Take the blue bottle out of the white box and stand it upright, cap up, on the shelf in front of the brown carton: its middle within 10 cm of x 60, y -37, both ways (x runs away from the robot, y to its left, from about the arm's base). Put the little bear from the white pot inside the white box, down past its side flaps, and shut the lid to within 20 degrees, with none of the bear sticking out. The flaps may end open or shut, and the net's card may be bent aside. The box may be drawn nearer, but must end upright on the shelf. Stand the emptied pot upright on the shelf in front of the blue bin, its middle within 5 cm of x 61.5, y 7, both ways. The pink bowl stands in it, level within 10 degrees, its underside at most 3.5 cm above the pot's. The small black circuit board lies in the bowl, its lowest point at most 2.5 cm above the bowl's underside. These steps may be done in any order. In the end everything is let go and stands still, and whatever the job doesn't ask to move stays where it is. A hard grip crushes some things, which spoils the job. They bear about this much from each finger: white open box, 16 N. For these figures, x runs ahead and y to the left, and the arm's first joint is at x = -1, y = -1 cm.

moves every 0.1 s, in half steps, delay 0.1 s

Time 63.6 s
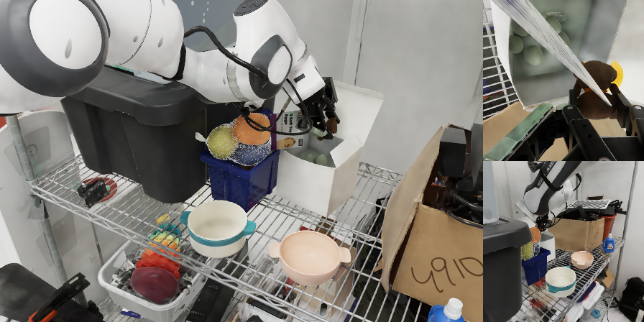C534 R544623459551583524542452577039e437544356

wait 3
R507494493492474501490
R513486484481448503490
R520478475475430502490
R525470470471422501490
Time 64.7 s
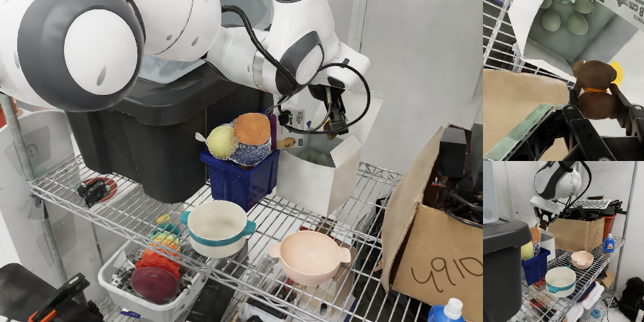C534 R548618456535587535488467594039e448538347

R506506487475416482490
R512508488477416480490
R516508488478416476490
R518508489480416474490
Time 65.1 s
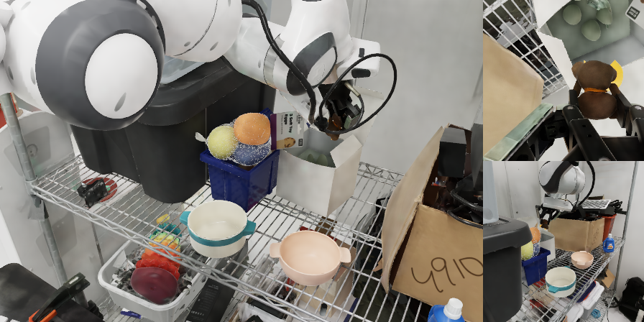C534 R548617456528588540450478584039e453537343

R520512491480418472490
R521518493480418470490
R521522497483420469490
R522528500483420467490
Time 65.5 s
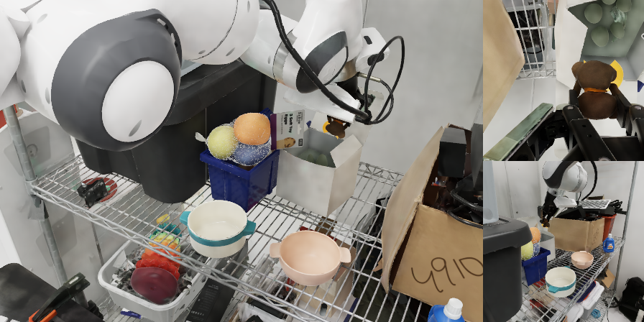C534 R547615457521587544413496548039e458538339

R522530502483422465490
R524532502486424463490
R524534504486424461490
R522536504486424459490
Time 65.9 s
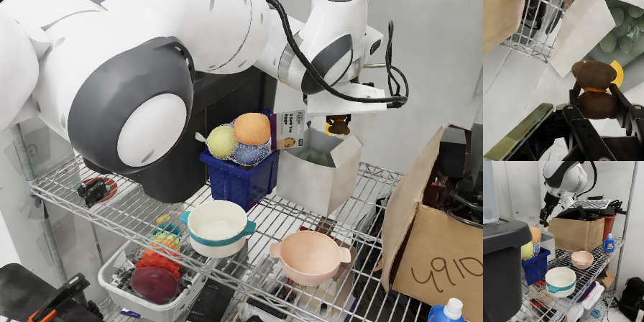C534 R546615459518587547402517507039e460541338

R521538506485426457490
R521538507485426457490
R518540513487428455490
R518544515487430453490
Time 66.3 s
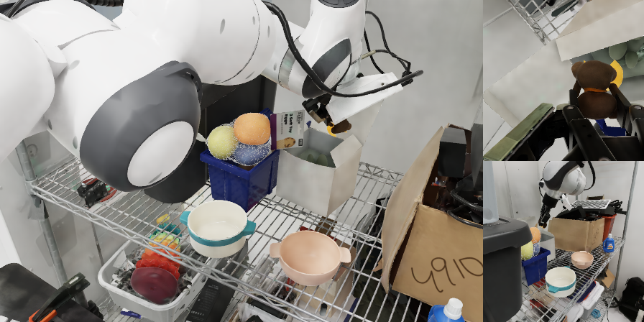C534 R545617462517585549414537465039e462544338

R518548515488430451490
R518548515488430449490
R523542508492454464490
R529536497495478481490
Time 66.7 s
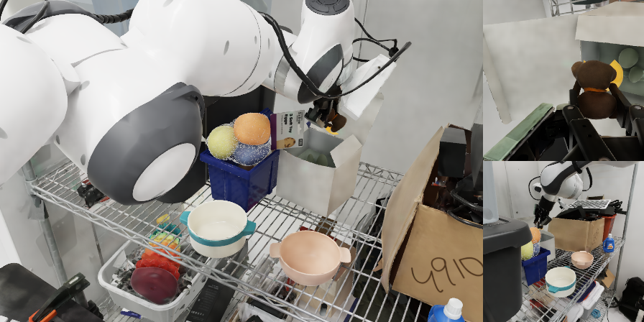C534 R542619467518584551445552434039e462548339

R534532489497494491490
R534528487
R533528485
R531530485498506500490
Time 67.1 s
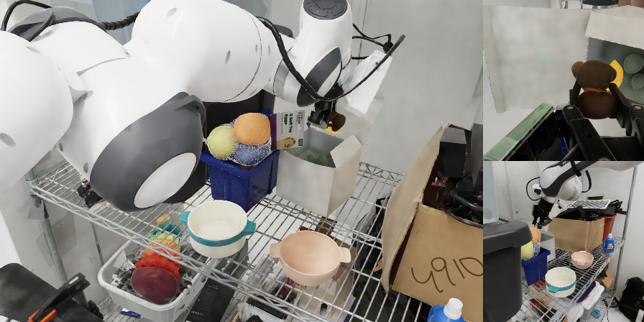C534 R542620468518583552454554429039e462550339

R527526486
R518518491
R509508495
hold
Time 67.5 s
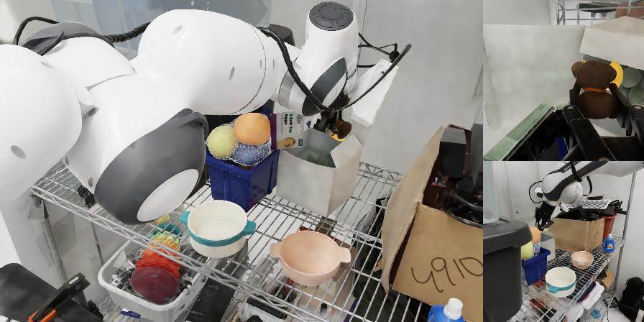C534 R546624466520583552453554430039e463553339

R496494499
R494494501
R494496501
R494498499
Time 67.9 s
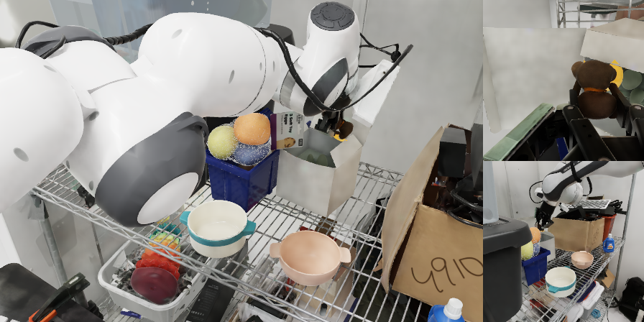C534 R546624466520583551453554430039e463554340

hold
R501500496
R501500494
R501498496
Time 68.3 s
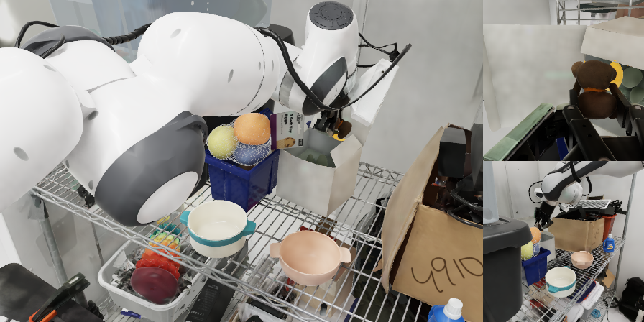C534 R546624466520584551453554430039e462554340

hold
hold
hold
hold
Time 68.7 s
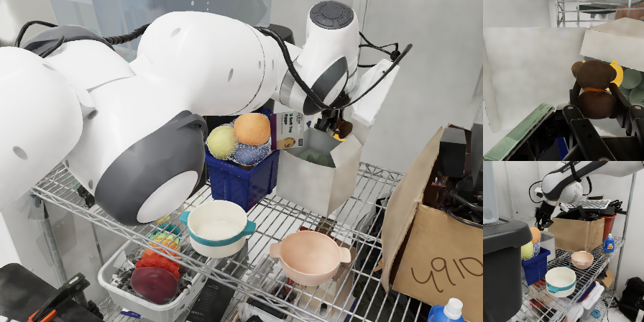C534 R546624466520584551453554430039e462554340

hold
R496502497
R498502498
R490512509504498501490
R483522517508498503490
R487532518508500501490
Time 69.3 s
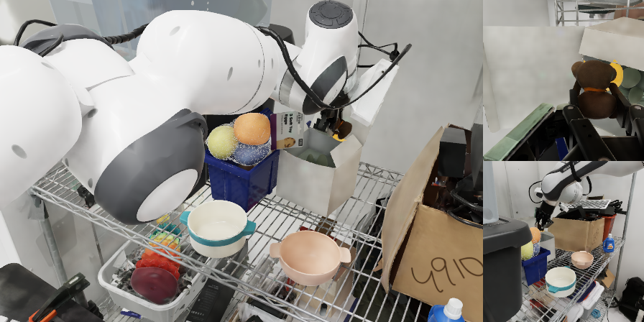C534 R546624466520584550453553430039e462554340

R493540519510502502490
R501546516512504500490
R510550516512506500490
R514546512509508495490
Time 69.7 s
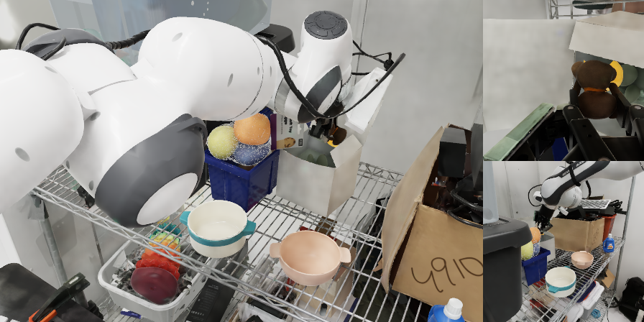C534 R544629467519584551452553430039e462556340

R519540509503508492490
R521532507500510488490
R523526510500510486490
R520518513502506488490
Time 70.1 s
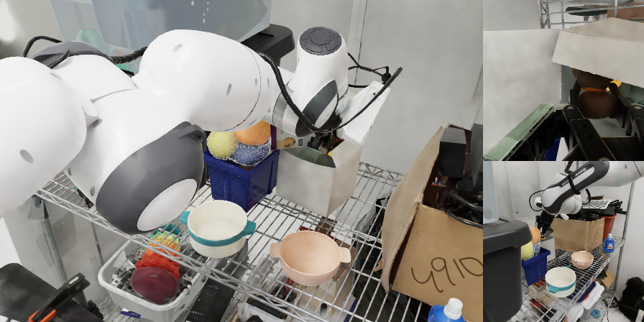C534 R545635465522584549450553431039e462558341

R518518513504506490490
R518518513504506490490
R518520511505508493490
R516522513505508493490
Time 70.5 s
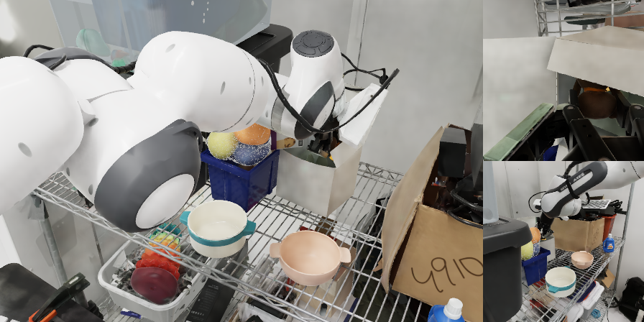C534 R546637465526585546450553431039e461559342

R516522513505508493490
R516522513505508493490
R514516516505506493490
R511512518507502493490
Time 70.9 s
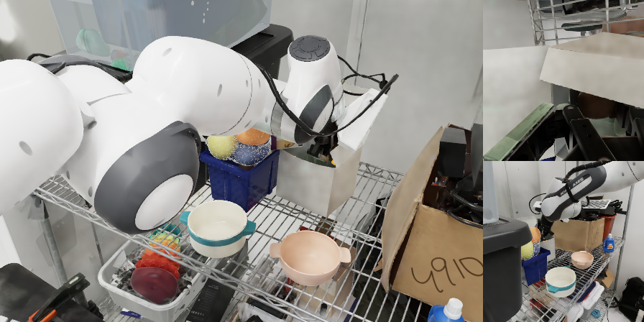C534 R547640464529585544447552433039e460561343

R509508518507500493490
R509506518507500493490
R508506515507500495490
R507506517507500495490
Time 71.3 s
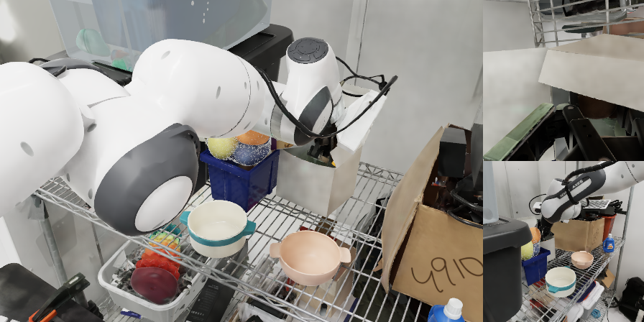C534 R547640464530585544447553434039e460562344

R508504515507500495490
R508500513505500497490
R505498507
R501496504
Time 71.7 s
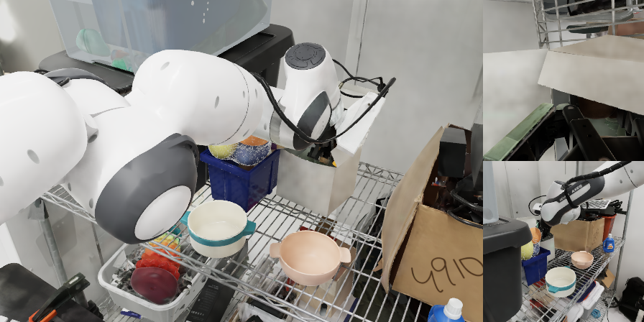C534 R548641466532583546448555435039e459565344

R500496502
R498496502
R496498499
R496498497
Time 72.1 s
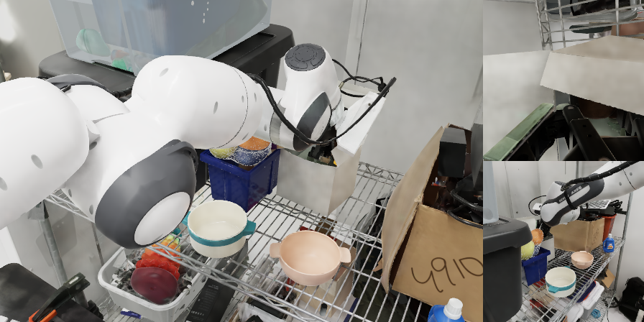C534 R549641466532583547448556436039e459567344

R496500497
R496500497
R496500497
R496500497
hold
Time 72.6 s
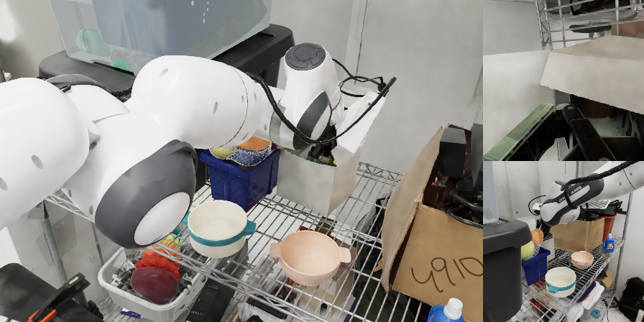C534 R548641466532583546448556435039e459567344

hold
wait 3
R498500498500500500514
R498500498500500500511
R498500498500500500511
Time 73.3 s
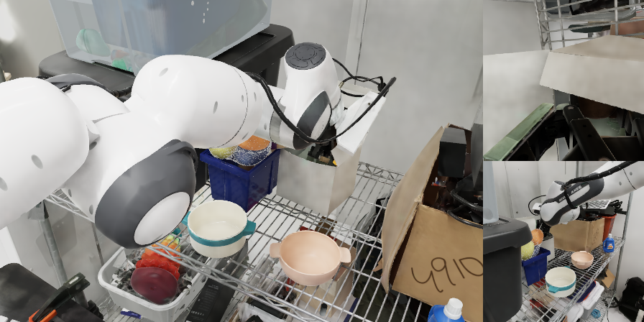C534 R548641466532583546448556435041e459567344

R500500498500500500506
hold
hold
hold
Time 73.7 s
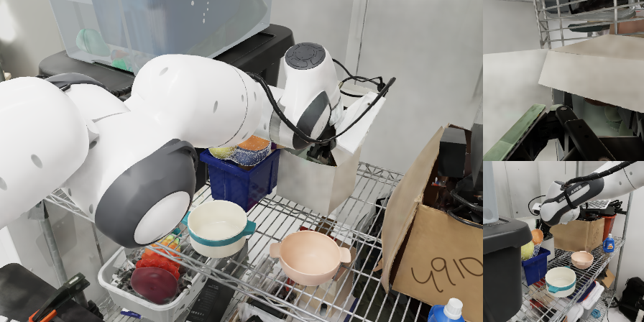C534 R548641466531583546448556435050e459567344

hold
hold
hold
hold
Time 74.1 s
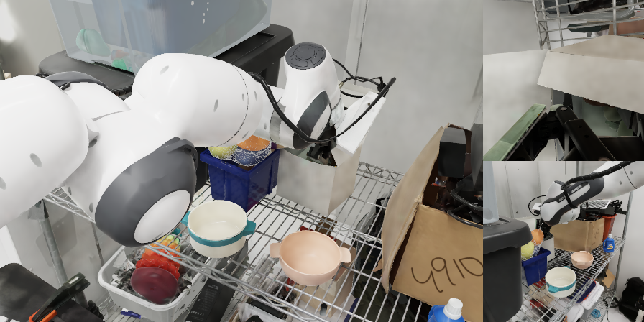C534 R548641466531583546448555435050e459566344

R496490499
R488482496
R483476493
R479472491
R478470486
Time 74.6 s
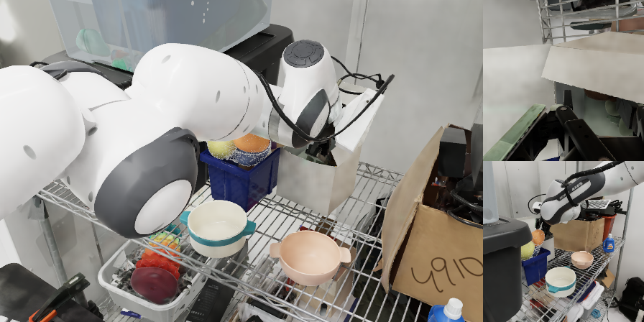C534 R547640466531583547449556435050e459563344

R476472486
R478474484
R479474482
R479474482
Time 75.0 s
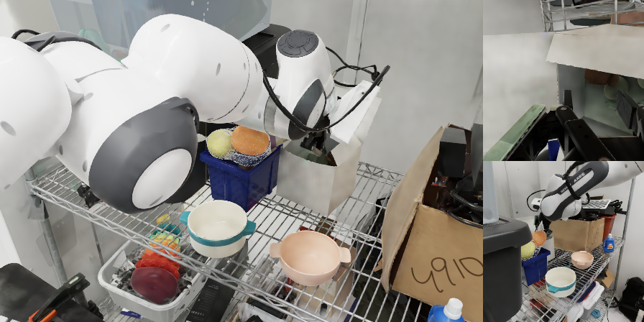C534 R543635466531583547449556435050e460553342

R479474482
R486482486
R492488489
R499494494
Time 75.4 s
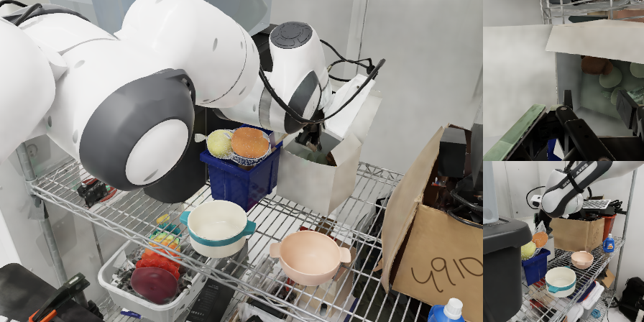C534 R540632464530583547449556434050e459547341

R503498496
R504500499
R506500501
R504498501
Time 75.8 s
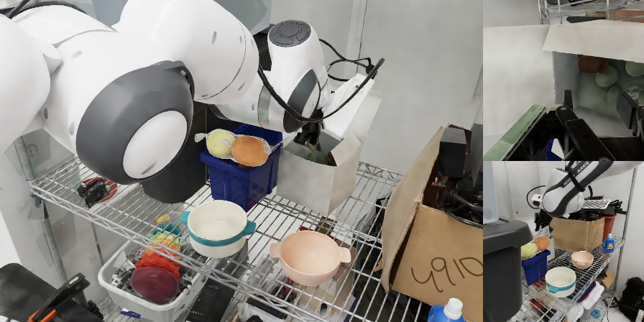C534 R540631463530583546449555434050e459545341

R504498503
R501498504
R499498504
R499498504
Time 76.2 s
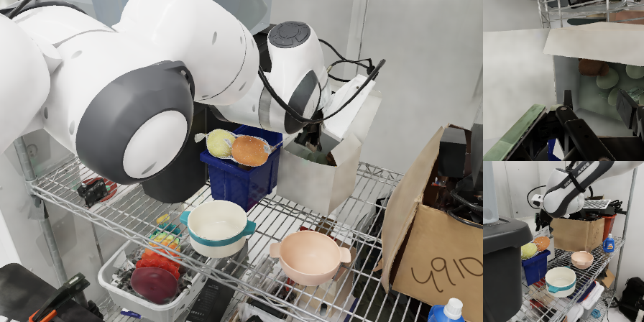C534 R540631463531583546448556435050e459545341

hold
hold
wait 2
R512506498498500498500
R523512496495500495500
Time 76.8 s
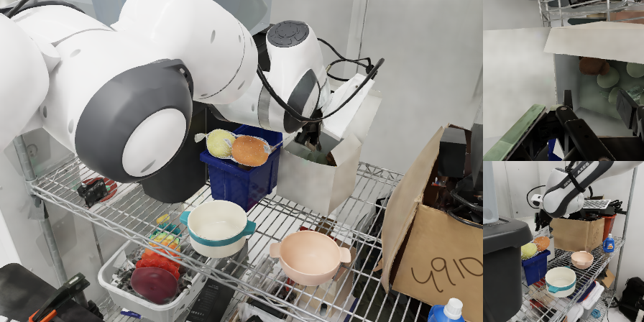C534 R540631463532583546448556435050e459545341

R532516493493500493500
R537520494493500491500
R538526492493500491500
R540528492491502490500
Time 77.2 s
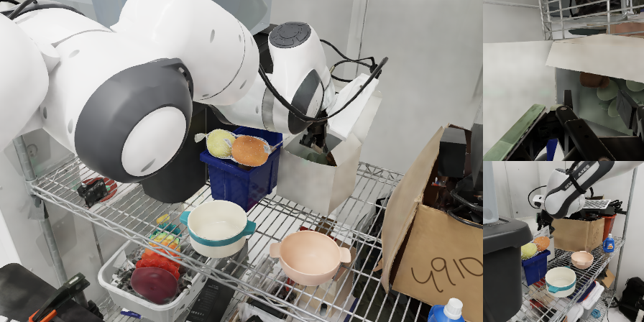C534 R543631461534583544450556434050e459545341

R540530490491502490500
R538528490491504490500
R538524490493502493500
R539522486493500493500
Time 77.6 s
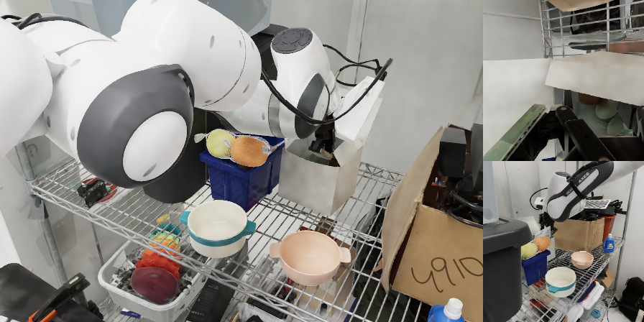C534 R549633458540582540453556432050e459548342

R541520482493496493500
R544520481491494492500
R542520480493492495500
R539520482493492495500
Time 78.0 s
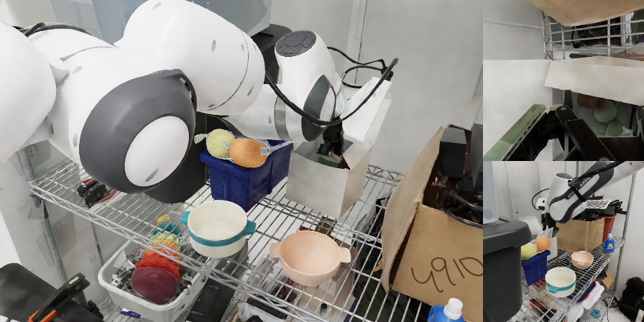C534 R554634456543582538455556431050e460550342

R535520483493492495500
R526518490494492497500
R522518491494492497500
R522518491494492499500
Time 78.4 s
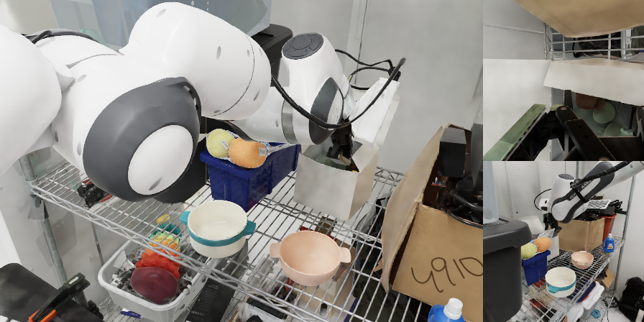C534 R558634454545581538457556429050e461551341

R522518489494492499500
R524520488494492497500
R522520491496494499500
R515520494496494499500
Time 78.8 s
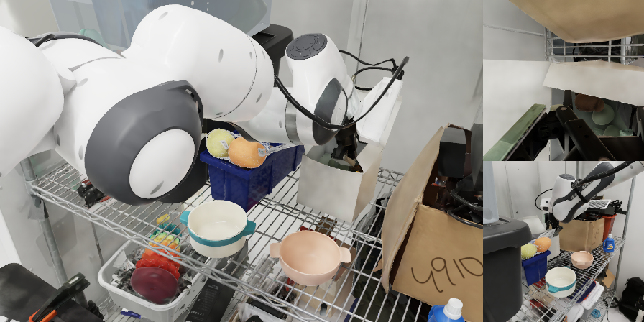C534 R560633452545581537460556428050e461552341

R511520496496494501500
R509520497496494501500
R509520497
R508520499
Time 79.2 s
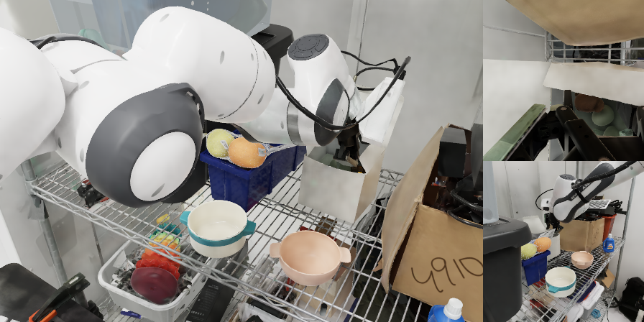C534 R561634452546581537460556427050e462553340

R506518499
R506512501
R504504503
R501496504
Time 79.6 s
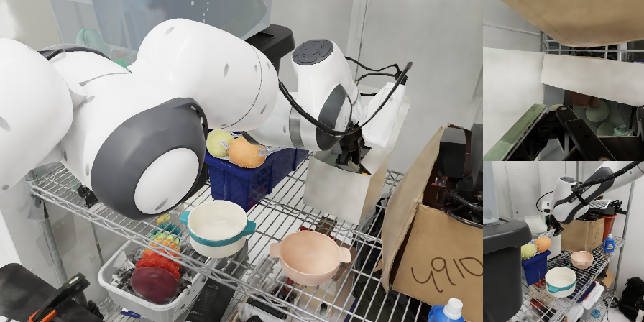C534 R562637451544582536461554425050e462555340

R497492504
R495492503
R495496503
R496498501
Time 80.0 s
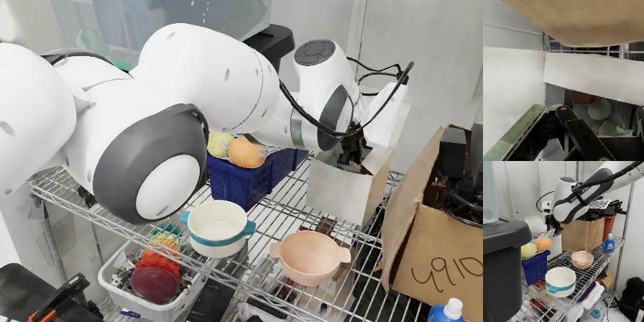C534 R562636452544582537462555426050e462557340

R496498499
R496498499
R496498499
R496498499
R496498499
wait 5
R499500496
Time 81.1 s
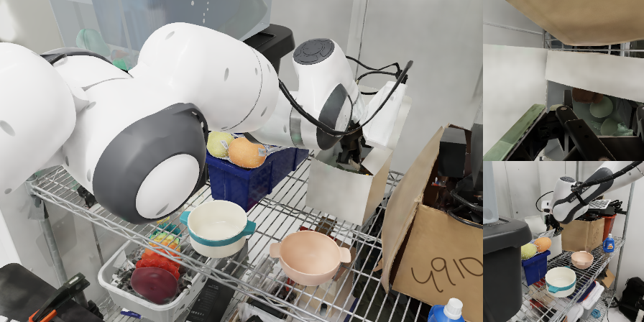C534 R562636452544582537462555426050e462556340

R499502496
R499502496
R499502496
hold
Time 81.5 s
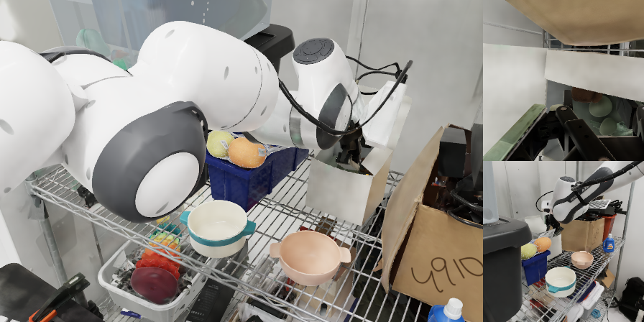C534 R562636452544582537462554425050e462556340

hold
hold
hold
hold
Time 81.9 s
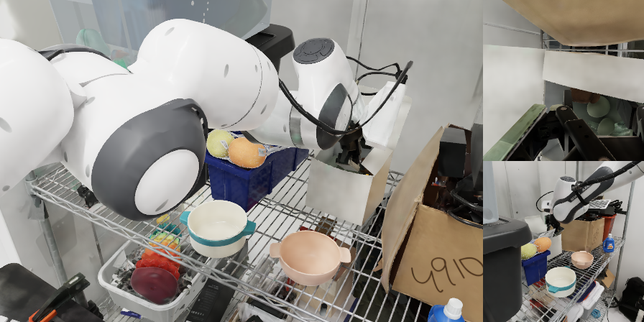C534 R562636451544582536462554425050e462555340

hold
R494486511503502505500
R486474522505504509500
R488460524505506509500
R492450523505504509500
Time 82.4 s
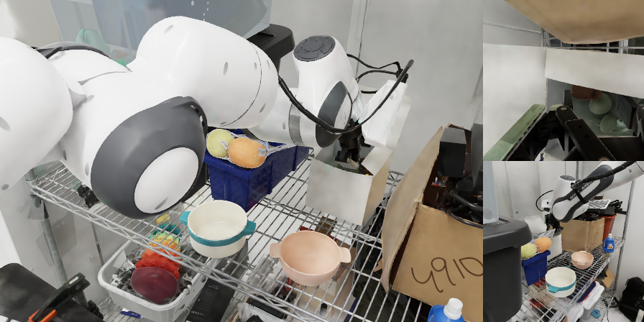C534 R561635452543582537460554426050e462555340

R504444515503504507500
R513444506
R525462498
R532482493
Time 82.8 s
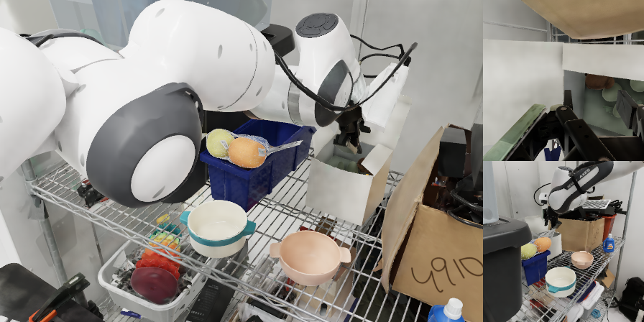C534 R560626454541583537457554428050e461552340

R538498490
R542506489
R537520496
R528530501
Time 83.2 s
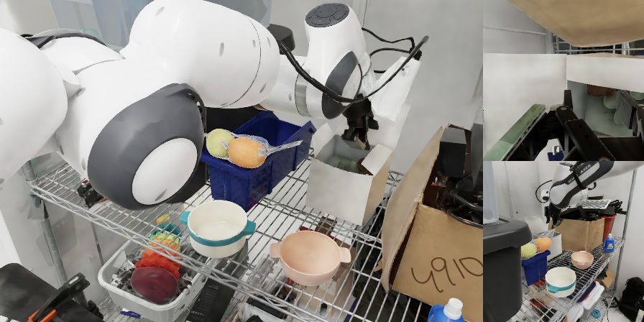C534 R563624452541584536456553427050e462552340

R521534506
R517534507
R515528508
R515524508
